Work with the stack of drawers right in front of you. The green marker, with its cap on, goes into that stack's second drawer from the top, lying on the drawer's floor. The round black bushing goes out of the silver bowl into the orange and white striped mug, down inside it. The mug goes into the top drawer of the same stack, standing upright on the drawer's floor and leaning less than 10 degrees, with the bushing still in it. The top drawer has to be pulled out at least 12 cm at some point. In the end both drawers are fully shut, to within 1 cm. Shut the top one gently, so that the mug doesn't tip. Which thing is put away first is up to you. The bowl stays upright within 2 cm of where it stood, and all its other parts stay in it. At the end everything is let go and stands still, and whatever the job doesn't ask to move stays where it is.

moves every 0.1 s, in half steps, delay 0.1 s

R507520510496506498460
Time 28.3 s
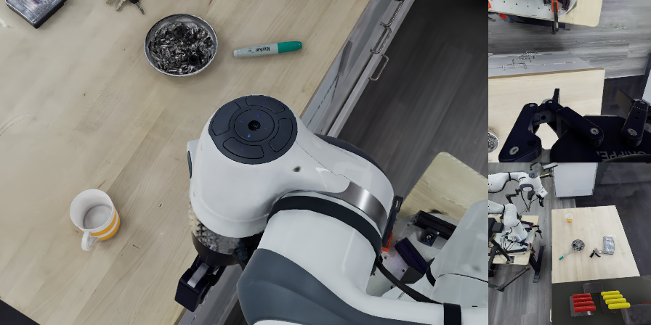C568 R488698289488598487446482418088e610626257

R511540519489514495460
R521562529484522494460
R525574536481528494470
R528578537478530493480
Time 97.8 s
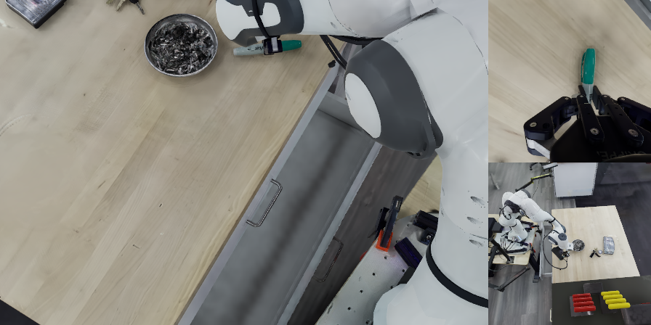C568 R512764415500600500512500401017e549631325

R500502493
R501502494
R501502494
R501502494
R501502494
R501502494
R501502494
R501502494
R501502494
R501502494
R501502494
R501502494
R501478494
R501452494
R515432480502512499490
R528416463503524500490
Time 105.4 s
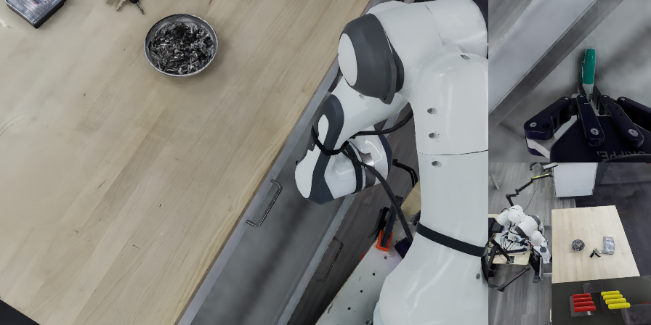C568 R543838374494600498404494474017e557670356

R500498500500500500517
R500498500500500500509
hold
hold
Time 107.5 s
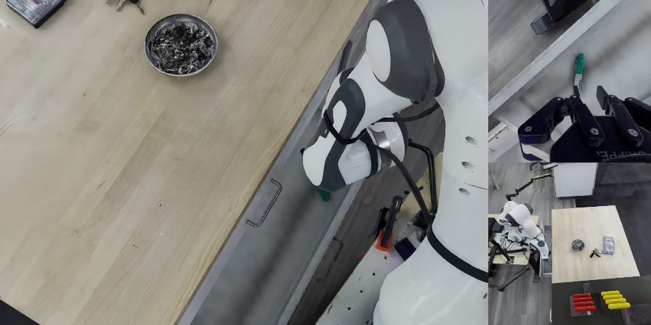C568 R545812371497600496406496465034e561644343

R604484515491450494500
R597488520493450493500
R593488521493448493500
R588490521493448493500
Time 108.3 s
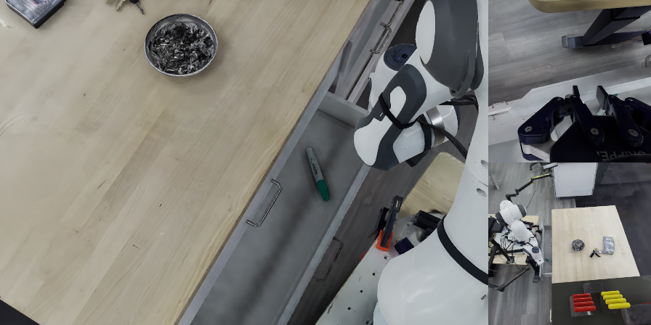C568 R575808372509599487432497427034e573640341

R517560517498482501500
R503574518498488501500
R484568526501492502500
R471556532504494502500
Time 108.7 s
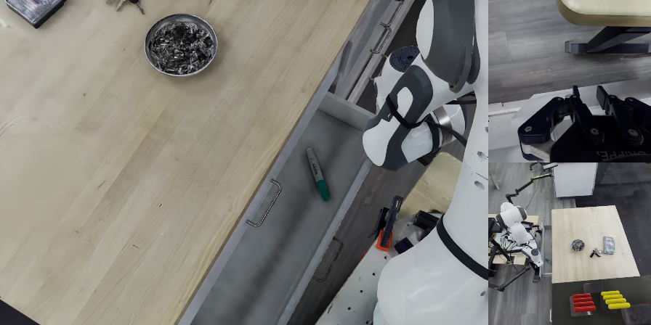C568 R579813372512598485437496423034e574644344

R453540540510502508500
R441526544515510511500
R424518548521524517500
R409516554528534522500
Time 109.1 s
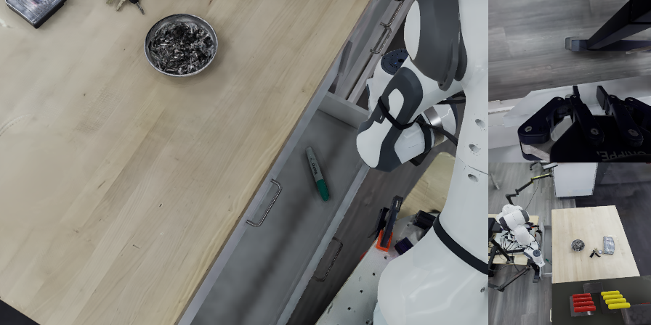C568 R576818375511599487436497423034e573649347

R393516567533538530500
R387514576537538535500
R391516581537532542500
R400516580536528548500
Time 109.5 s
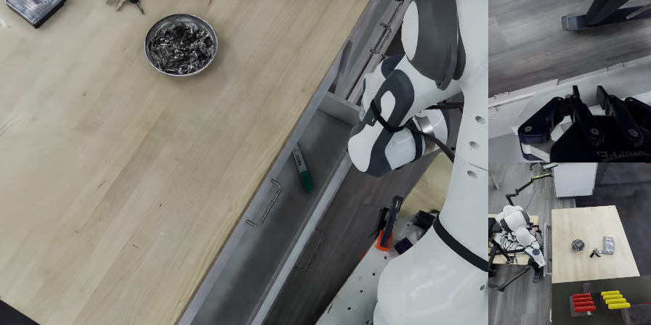C568 R564819382497600501424498435034e575652349

R410518578537522552500
R421518575535516554500
R439516562529510541500
R447514557524506534500
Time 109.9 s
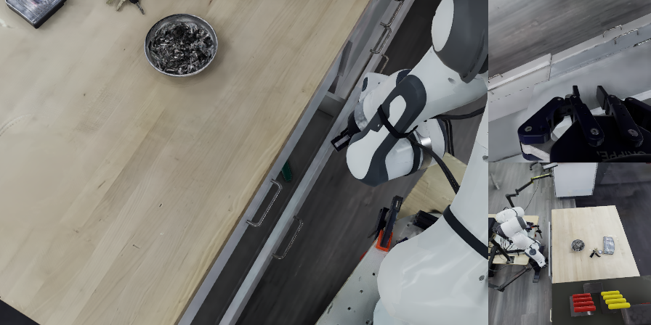C568 R554820388476596515420489441034e586660352

R445510551522504528500
R451504544519502523500
R452502543517502517500
R454500542515500514500
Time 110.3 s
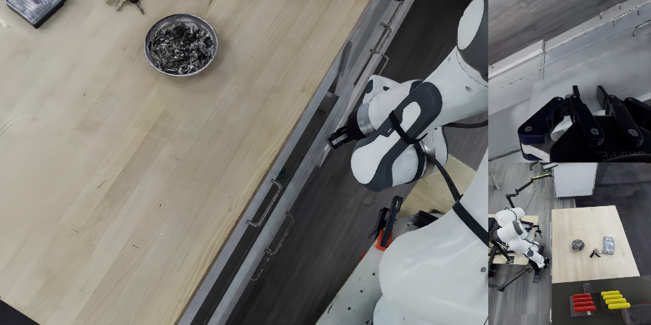C568 R551821391468593520420485442034e594666353

R455502541512500511500
R454502539511500509500
R458504537510500508500
R459500536510500508500e501526509
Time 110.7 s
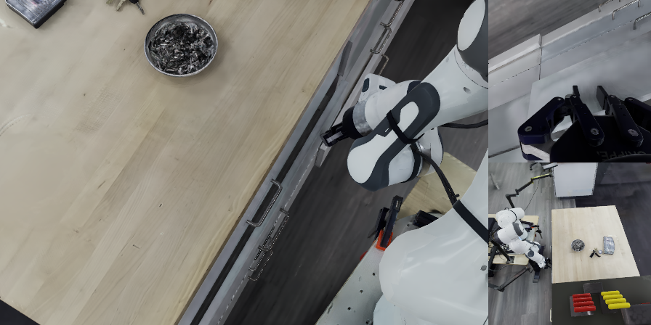C568 R547821393466591521420484442034e595668354

R460498533509500506500e500522507
R459496531509502506500
R465496530509502506500
R470496526508502504500
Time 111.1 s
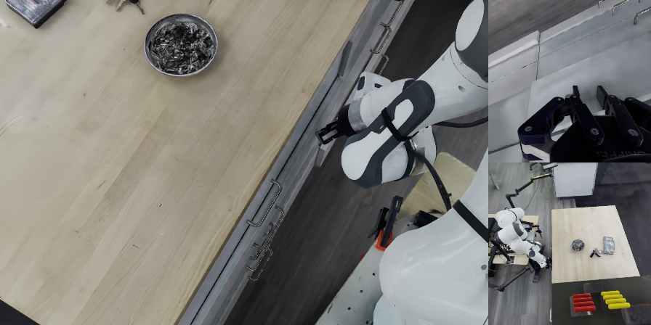C568 R545821394465591522421484441034e594668354

R477498523508502504500
R481500521508502504500
R482500523507502503500
R482500523507502503500
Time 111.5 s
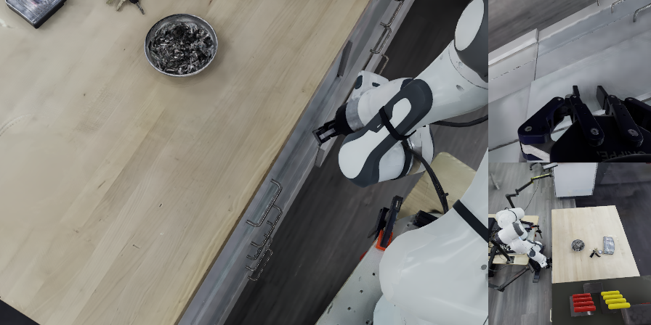C568 R544821395465591522421483441034e594669354

R482500520508502504500
R485500518507502503500
R492500513
R499500508
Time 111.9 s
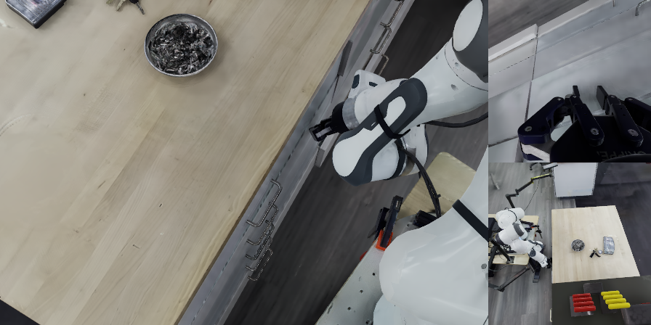C568 R542821396464590525420484442034e594670355

R499498506
R498498504
R498498504
R509488496498500497540
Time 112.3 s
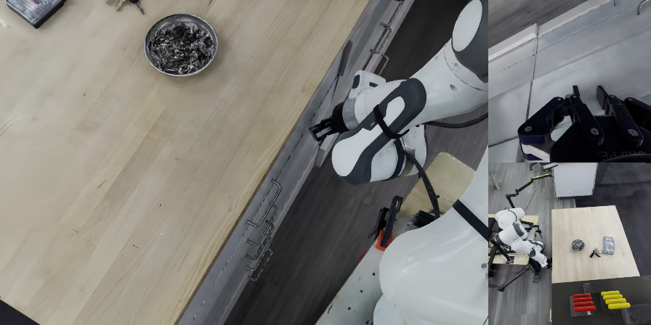C568 R542821397464590525420484442034e594670355

R522478487495500493540
R536464478493498490540
R546452465490498485540
R548452461490498485531
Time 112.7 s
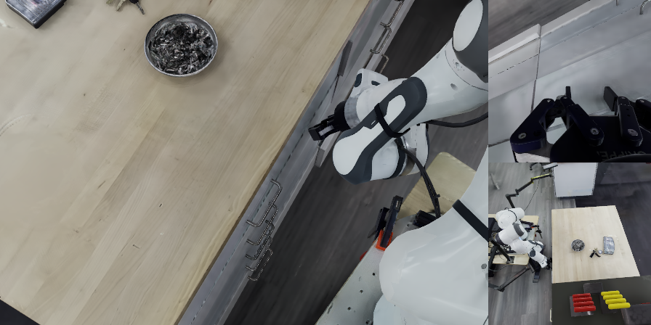C568 R544820398465590526420485442061e594669354

R549460458487498485522
R549470456485498486512
R551480454485498486500
R552484456485500486500
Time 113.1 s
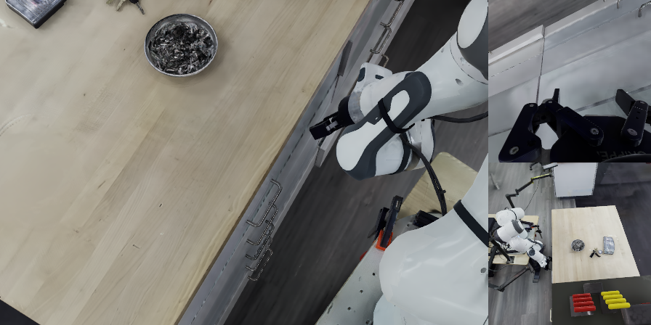C568 R546815398467591525420487442088e593663352

R552486456485500486500
R546488458486500488500
R541488461488500489500
R537490462489500491500
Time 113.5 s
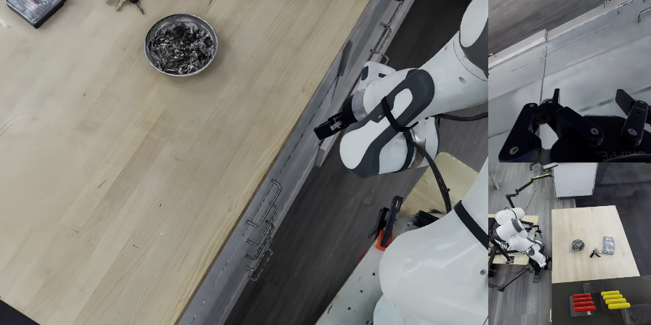C568 R548814397469592524420488441088e593661351

R535492463489500491500
R534494461489500491500
R535494463489500491500
R528490470491502491500
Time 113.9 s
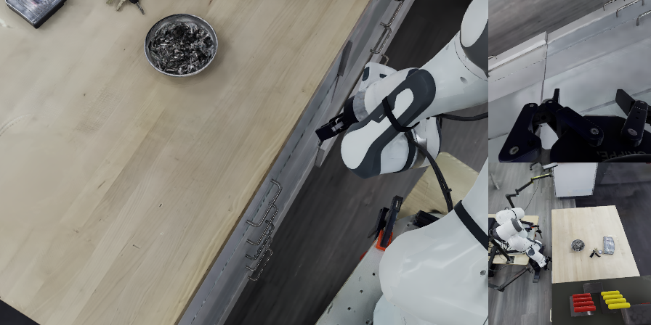C568 R550815394471593521420488442088e593659351

R519488482494502495500
R507490493
R499494498
R497500502
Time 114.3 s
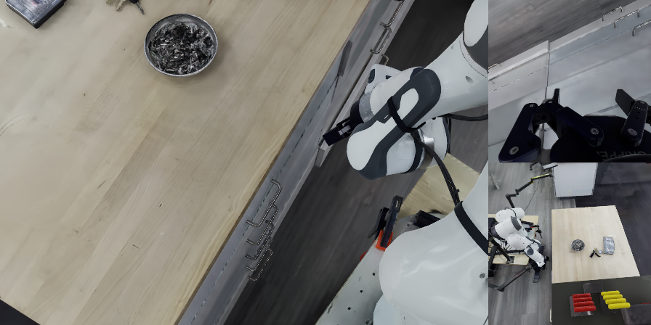C568 R553813392473594519419489442088e592656349

R495504503
R497506502
R500506503
R500506503
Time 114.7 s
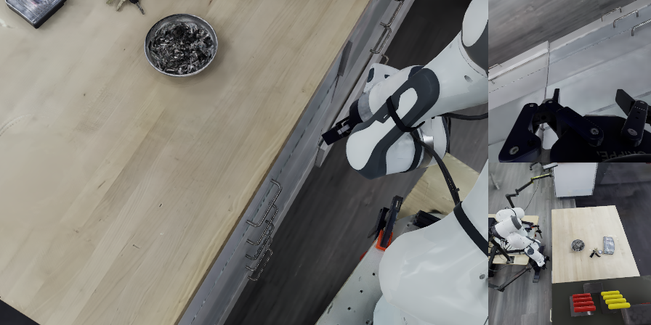C568 R553813391474595519419489443088e591656349

R500506503
R498506504
R498506504
R498506504
R498506504
R499504506
R499502506
R499500506
hold
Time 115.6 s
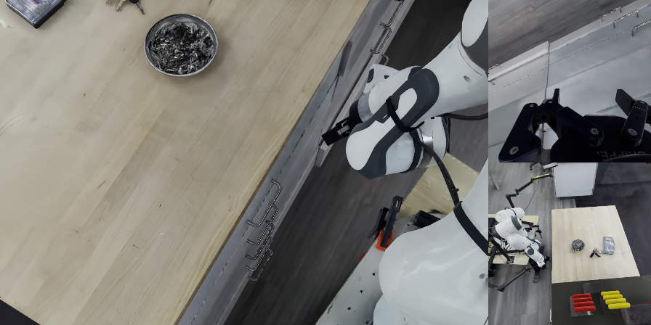C568 R553814392473595519419488443088e592656349

hold
hold
hold
hold
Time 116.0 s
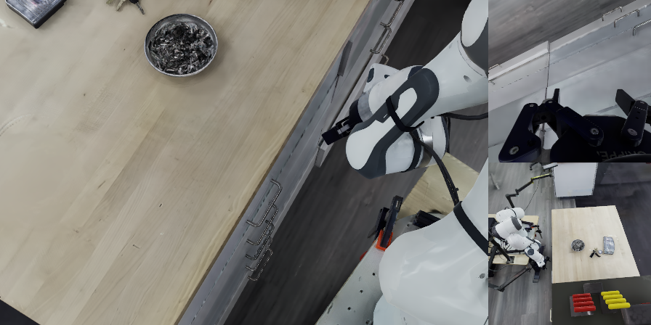C568 R553814392473595519419489443088e592656349

hold
hold
hold
hold
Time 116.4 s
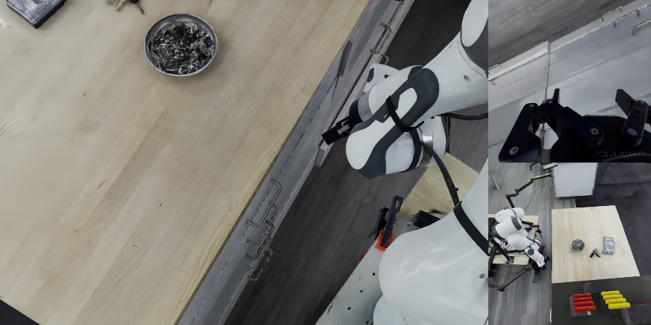C568 R553814392473595519419489443088e592656349

hold
hold
hold
hold
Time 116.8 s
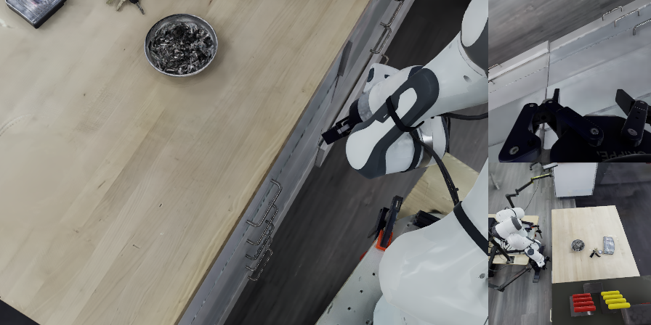C568 R553814392473594519419489443088e592656349

done
